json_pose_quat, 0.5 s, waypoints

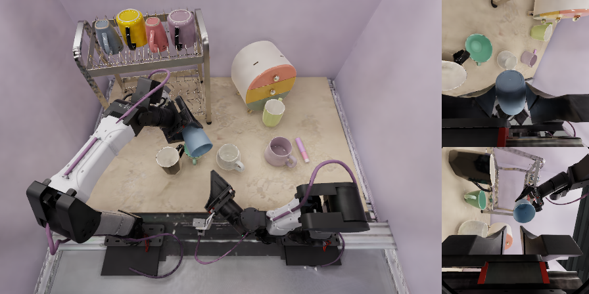R 152 31 186, 71 70 5, -17 9 98, 33. L 292 101 237, 40 -53 -75, 27 -71 64, 64. Camera -114 10 858, 49 -1 -87, 0 -100 1
{"right": {"position": [0.152, 0.031, 0.186], "rotation": [0.341, 0.206, 0.657, 0.640], "gripper": 0.033}, "left": {"position": [0.292, 0.101, 0.237], "rotation": [0.320, 0.914, 0.200, 0.148], "gripper": 0.064}}

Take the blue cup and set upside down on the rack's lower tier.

{"right": {"position": [0.178, -0.003, 0.169], "rotation": [0.274, 0.391, 0.607, 0.635], "gripper": 0.034}, "left": {"position": [0.358, 0.125, 0.244], "rotation": [0.319, 0.848, 0.219, 0.362], "gripper": 0.023}}
